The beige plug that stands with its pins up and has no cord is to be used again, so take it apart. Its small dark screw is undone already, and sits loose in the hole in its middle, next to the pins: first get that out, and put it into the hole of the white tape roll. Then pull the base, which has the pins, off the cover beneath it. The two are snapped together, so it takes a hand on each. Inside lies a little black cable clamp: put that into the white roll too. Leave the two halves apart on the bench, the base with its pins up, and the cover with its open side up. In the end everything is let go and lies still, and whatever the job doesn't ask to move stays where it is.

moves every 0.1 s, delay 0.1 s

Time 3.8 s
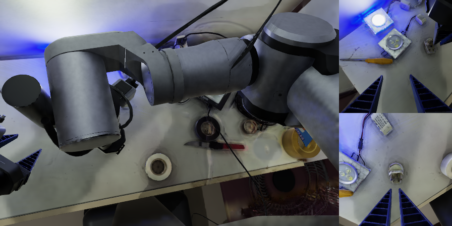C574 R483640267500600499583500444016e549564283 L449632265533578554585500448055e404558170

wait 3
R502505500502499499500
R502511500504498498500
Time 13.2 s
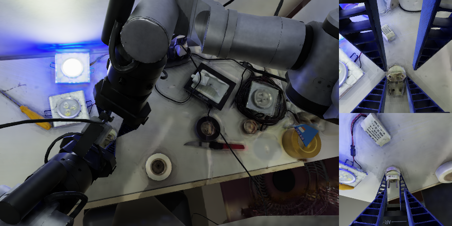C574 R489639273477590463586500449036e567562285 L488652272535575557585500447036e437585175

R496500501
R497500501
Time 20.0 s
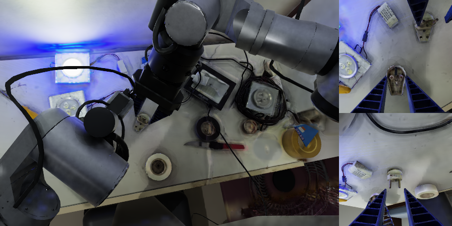C574 R508644281478590462587501451037e579562283 L484647270504597523583509445036e444595208

hold
hold
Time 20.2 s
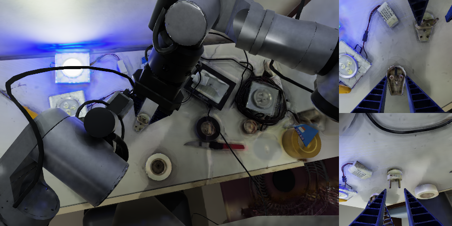C574 R508644281478590462587501451037e579562283 L484648269504597523583509445036e443595208

R499498500 L502502501506500494490
R499498500 L504504503511500489490
R500498500 L503505499512499488490
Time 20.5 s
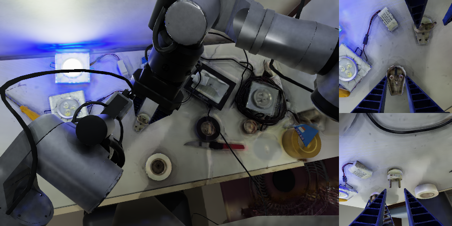C574 R508643282478590462587501451037e579562283 L485648271510595529583508445036e440594204

R500498500 L504503501513499488490e472488467
R500497500 L502504500513500489490e473485469
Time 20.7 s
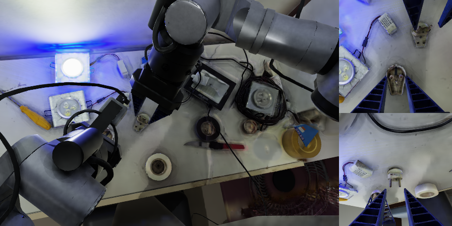C574 R508643282478590462587501451037e579562283 L486649271518591538584506446036e435592196

R500497500 L503504500512500489490
R500497500 L504504500512500488490
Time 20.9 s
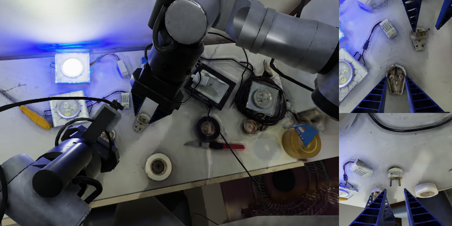C574 R507642282478590462587501451037e579561283 L487650272526585546584504446036e429589190

R500498500 L502505501512500488490
R500498500 L499507498506499494490
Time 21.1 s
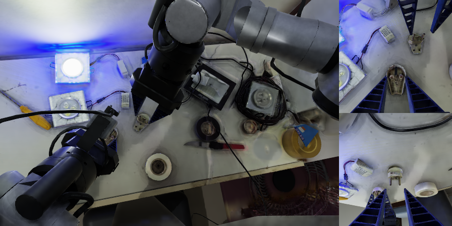C574 R507642282478590462587501451037e579561283 L488650272533577554584501446036e426586185

R501498500 L497508497
R500497500 L500503500500499499519
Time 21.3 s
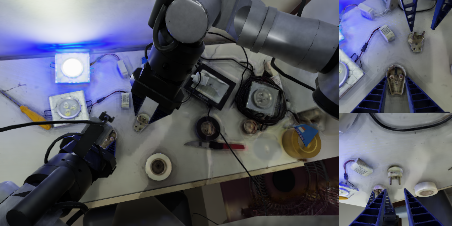C574 R507642281478590462587501451037e579561283 L488651272535575557585500447036e425584182

R500497500 L500501500500500499519
R494498497501501499500 L491490494500500500517
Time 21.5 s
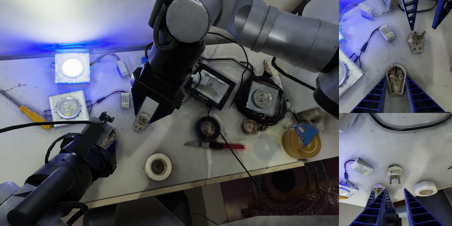C574 R507641281478590462587501451037e579561283 L488652272536574557585500447044e425584182

R489498495502501498500 L482478488
R489499494 L485479489
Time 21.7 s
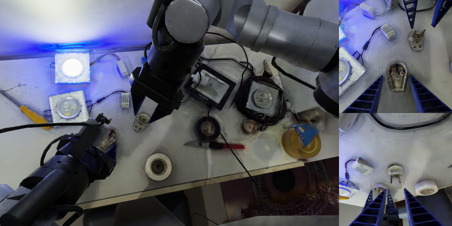C574 R506641281479590463587500450037e579561283 L485649270535574557585500447054e423582181

R488499493505500498474 L482481494499499500500
R486500493508502495474 L474481496
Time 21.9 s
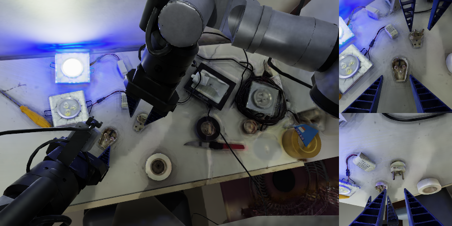C574 R504641280480591465586500450031e577561284 L482646268535575556585500447054e419579178

R482498490508500496486 L472480498
R484500491508500496500 L472482500499500501500
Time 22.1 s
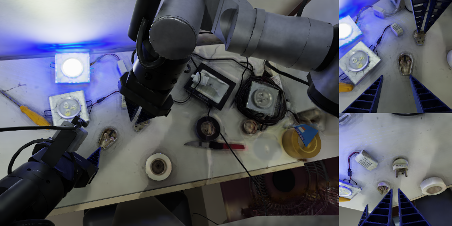C574 R501641279483594471585499448012e575560285 L476642267535575556585500447054e414575178

R484501490508500495500 L470482502
R485501490507500495500 L469483505499499501500
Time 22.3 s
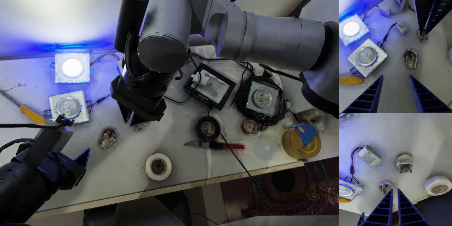C574 R498641278486596477585500447011e572560285 L471639267535576555585500447054e408570179

R486502491507500496500 L471486505
R488503493507500496500 L475489505
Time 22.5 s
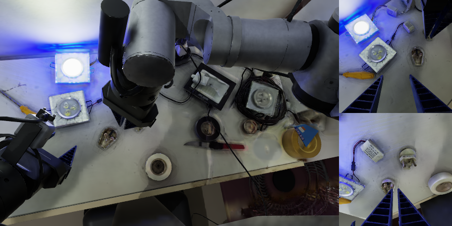C574 R495641276489598482584499446011e568560286 L464636267534577554585499448054e403565180

R489502493506500497500 L478491504500500501500
R492502495505500497500 L483493503
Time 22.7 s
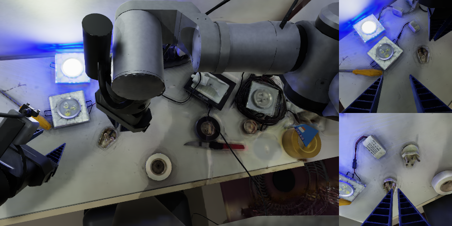C574 R493642275492599487584500446011e564561286 L459634268533577554585500448054e399560181

R494502496503500498500e489506497 L487493504499499500500
R493503496504500498500e488506496 L493496502
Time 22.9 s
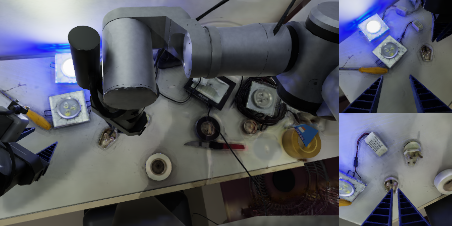C574 R491642274494599490584500446011e562561286 L456633269533578554585500448054e396557182

R493504495504501498500 L498498502
R494504494503500498500 Le502502497
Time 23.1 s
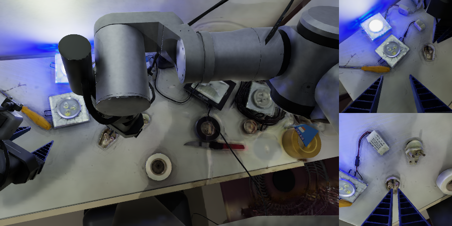C574 R490643274495600493584500445011e559562285 L455632269533578554586500448054e396556182

R495503497503500498500
R495503498503500498500
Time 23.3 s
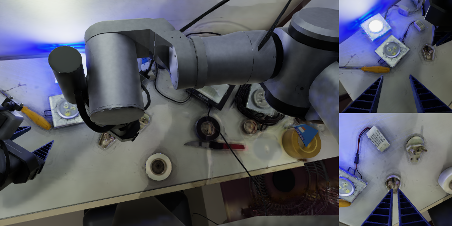C574 R489643273497600495584500445011e557563285 L455632269533578554586500448054e396556182

R496503497503500498500
R496503497503501498500
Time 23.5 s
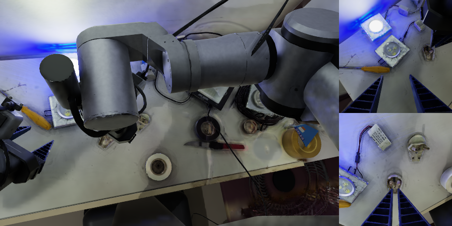C574 R488644272498600497583500445011e555563284 L455632269533578554586500448054e396557182

R496502497
R498501499
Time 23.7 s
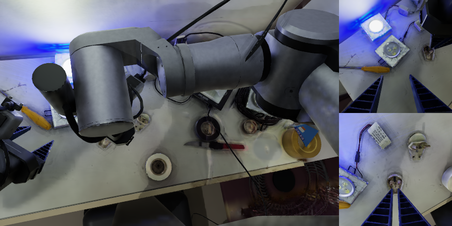C574 R487644272499600499583500444011e553563284 L455632269533578554586500448054e396557182

hold
hold
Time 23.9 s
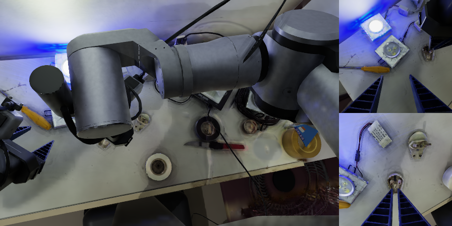C574 R487644272499600499583500444011e553563284 L455632269533578554586500448054e396557182

hold
R501507502
R503514504501501500500
R503515502
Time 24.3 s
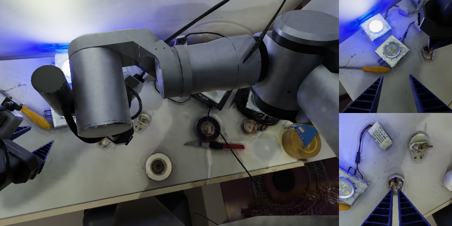C574 R487646273499600500583501444011e553564284 L455632269533578554586500448054e396557182

R502512500
R500509499
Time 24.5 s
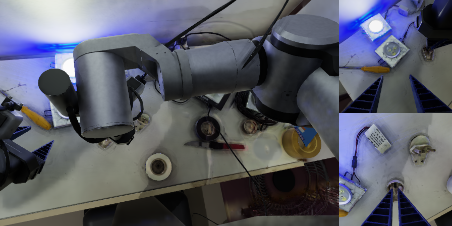C574 R488649273499600501582501443011e554565283 L455632269533578554586500448054e396557182

R499507498
R499504498500499500495
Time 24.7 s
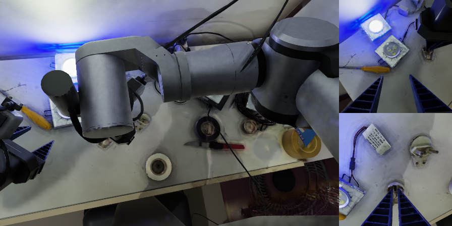C574 R488651273499600501582501443011e553565283 L455632269533578554586500448054e396557182

R500502499500499500495
R499501499499500500495
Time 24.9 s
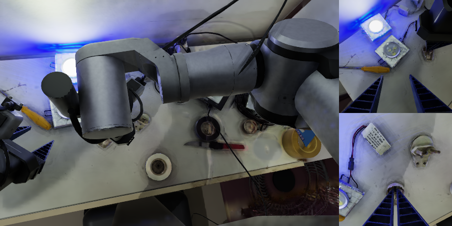C574 R488651273500600501583501444006e553565282 L455632269533578554586500448054e396557182

hold
hold
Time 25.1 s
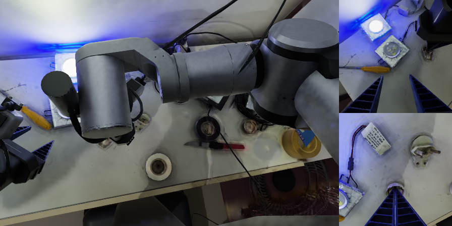C574 R488651273500600500583500444004e553565282 L455632269533578554586500448054e396557182

hold
hold
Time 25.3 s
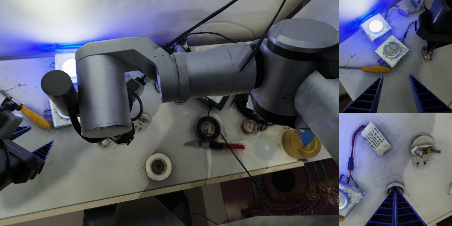C574 R488651273500600500582500443004e553565282 L455632269533578554586500448054e396557182

R500497499500500500507
R499494498
R500488499
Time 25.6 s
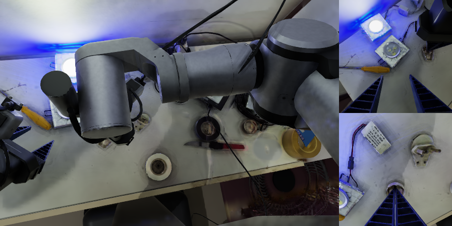C574 R488651273500600500583500444004e553565283 L455632269533578554586500448054e396557182

R499483500
R500477502
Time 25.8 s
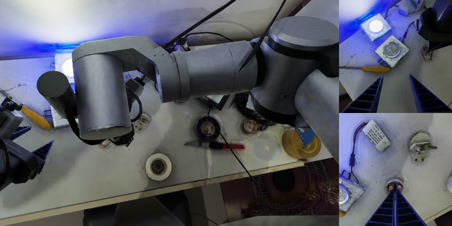C574 R488648272500600500583500444004e553565283 L455632269533578554586500448054e396557182

R500472502
R500481502
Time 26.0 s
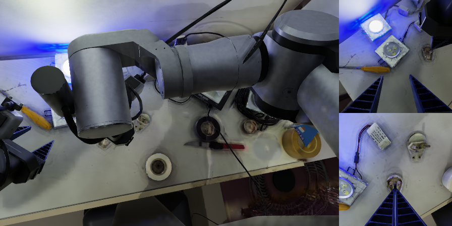C574 R488644272500600500583500444004e553563284 L455632269533578554586500448054e396557182

R500493501
R502499501
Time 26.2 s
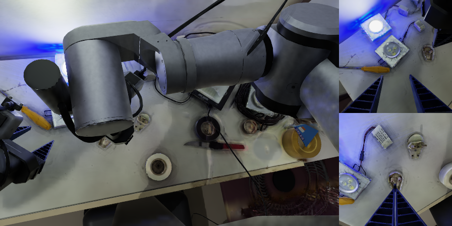C574 R487641272499600500583500444004e553562285 L455632269533578554586500448054e396557182

R501499502
R501499501
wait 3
R513500493
R526500484499500500500
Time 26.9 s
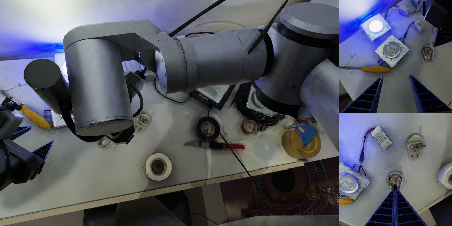C574 R488640272500600500582500443004e554562285 L455632269533578554586500448054e396557182

R525501483
R523501483
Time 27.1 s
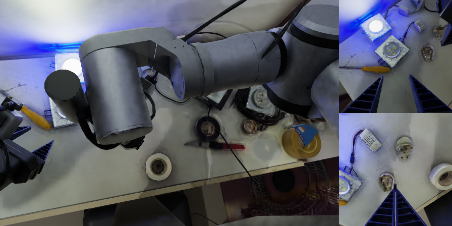C574 R494640269500600499582500443004e559562285 L455632269533578554586500448054e396557182

R527502481498499500500
R525502482
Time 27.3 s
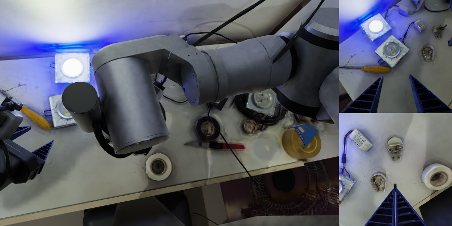C574 R498640266500600499582500443004e563562285 L455632269533578554586500448054e396557182

R524503483
R525504483499500500500
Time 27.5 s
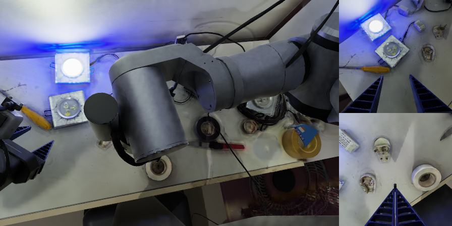C574 R504641263500600498583499444004e568563284 L455632269533578554586500448054e396557182

R524505483
R512503489
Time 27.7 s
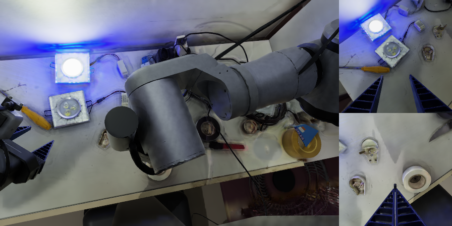C574 R509641260500600497582498443004e572563283 L455632269533578554586500448054e396557182

R510504491498500500500
R511504492
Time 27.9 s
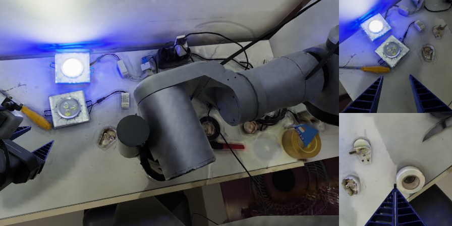C574 R511642258500600497582498443004e575564283 L455632269533578554586500448054e396557182

R512505492
R509504492
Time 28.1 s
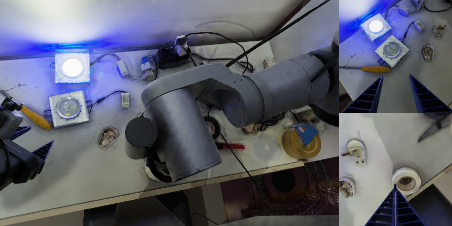C574 R514643257500600496582498443004e577564282 L455632269533578554586500448054e396557182

R507503493
R506502494
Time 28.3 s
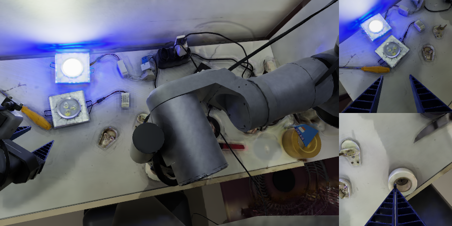C574 R515644255500600496582497443004e578564281 L455632269533578554586500448054e396557182

R505502495
R504502496
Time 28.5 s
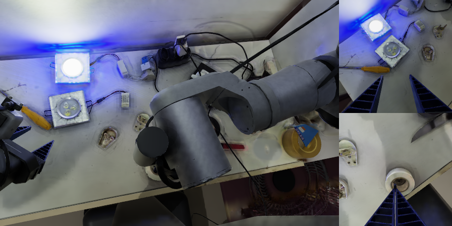C574 R517644254500600496582497443004e579564281 L455632269533578554586500448054e396557182

R504502496
R504502496499500500500
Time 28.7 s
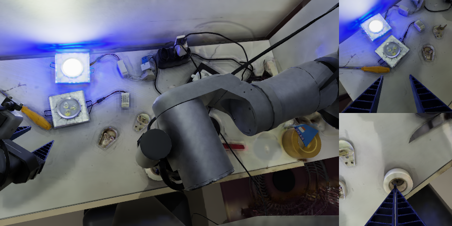C574 R517644254500600496582497443004e580564281 L455632269533578554586500448054e396557182

R504502496
R502501497e503504496
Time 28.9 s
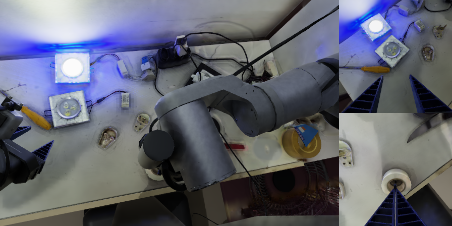C574 R518644253500600496582497443004e581564280 L455632269533578554586500448054e396557182

R500501498e502504496
hold
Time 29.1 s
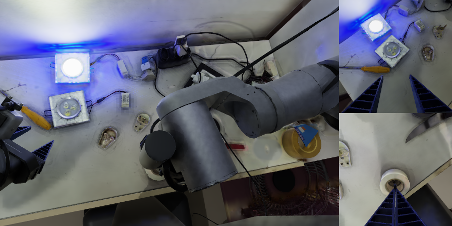C574 R519645253501600495582497443004e582565280 L455632269533578554586500448054e396557182

hold
hold
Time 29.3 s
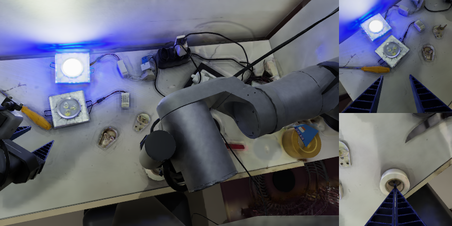C574 R519645253500600495582497443004e582565279 L455632269533578554586500448054e396557182

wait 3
R501505498
R501510496
R501511496
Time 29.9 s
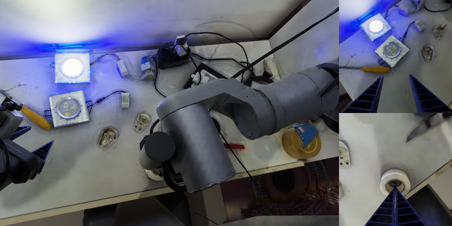C574 R519646253500600495582497443004e582566279 L455632269533578554586500448054e396557182

R500508498
R500504499500500500514
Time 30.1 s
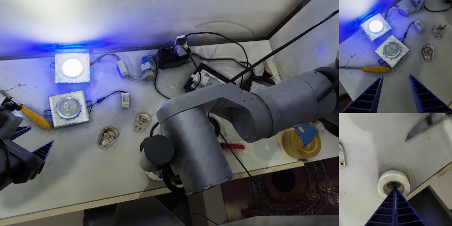C574 R519648252500600495582497443004e582567278 L455632269533578554586500448054e396557182

R500501499499500500508
hold
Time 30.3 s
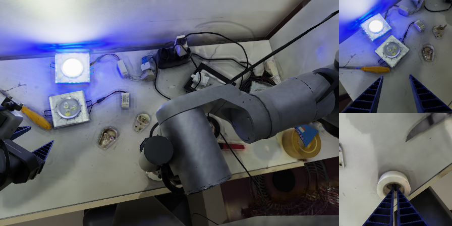C574 R519649252500600495583497444011e582567278 L455632269533578554586500448054e396557182

hold
hold
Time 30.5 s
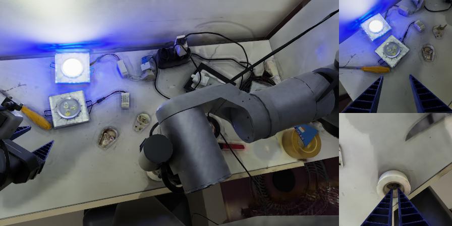C574 R519649252501600494583496444012e582567278 L455632269533578554586500448054e396557182

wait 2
R500493500
R500486500
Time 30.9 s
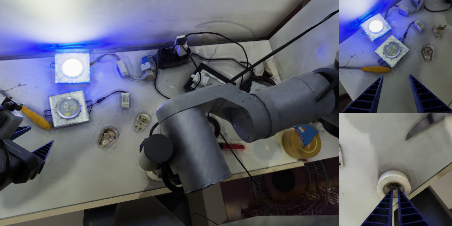C574 R519648252500600494582496444012e582567278 L455632269533578554586500448054e396557182

R500477501
R500471501
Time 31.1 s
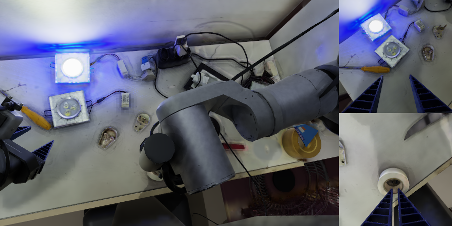C574 R519645251501600494582496443012e582566279 L455632269533578554586500448054e396557182

R499466501501499500528
R499464501501499500528
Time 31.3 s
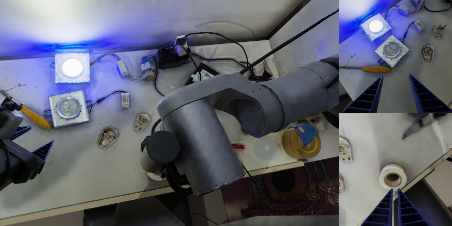C574 R519638251501600494582496444018e581563281 L455632269533578554586500448054e396557182

R499478501501500501516
R499493502
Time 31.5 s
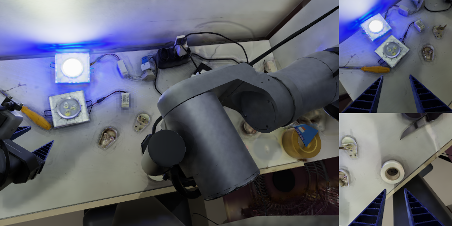C574 R519632251501600494583496444039e580561283 L455632269533578554586500448054e396557182

hold
hold
